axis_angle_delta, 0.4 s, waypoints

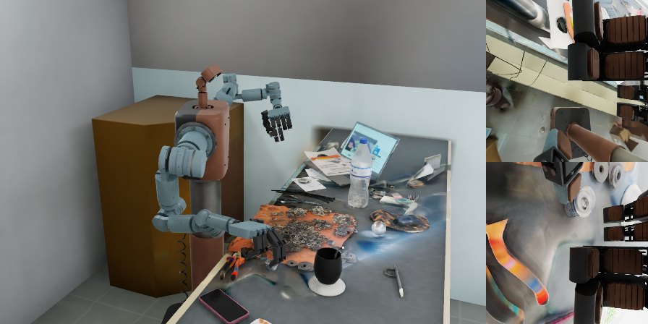R 317 -591 36, 13 -19 -97, -52 82 -23, 49, tips -72 -70 110, -83 -129 117, -60 -142 115, -14 -82 62, 5 -92 53. L 289 413 141, 12 6 -99, 47 -88 0, 83, tips -75 65 113, -92 160 115, -68 172 112, -12 82 61, 8 92 54. Base. Head -6 49. Camera 387 -1915 850, -11 93 -34, 99 11 0

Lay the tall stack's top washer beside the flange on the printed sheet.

right position: 0.0 0.0 -0.4; rotation: 0.91 -0.40 0.15 0.1; gripper: 5.2; thumb: 0.0 0.0 0.0; ring: 0.0 0.0 0.0; little: 0.0 0.0 0.0
left position: 0.0 0.0 0.0; rotation: 0.58 0.23 -0.78 0.1; gripper: 8.4; thumb: 0.1 0.0 0.0; index: 0.0 0.0 0.0; middle: 0.0 0.0 0.0; ring: 0.0 0.0 0.0; little: 0.0 0.0 0.0
base: 0.0 0.0 0.0
head: -0.1 -0.1
